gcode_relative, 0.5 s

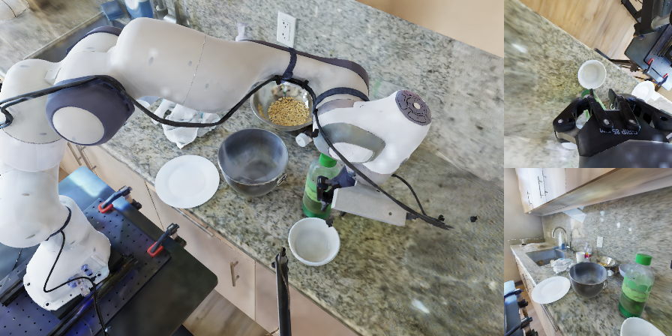R 405 -482 391, -9 19 -98, -48 85 21, 40. Camera -66 -632 1181, 45 37 -81, 63 -78 -1

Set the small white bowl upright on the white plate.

G91 G1 X-1.8 Y-9.1 Z-90.2 A0.0 B0.0 C0.0 S40.1
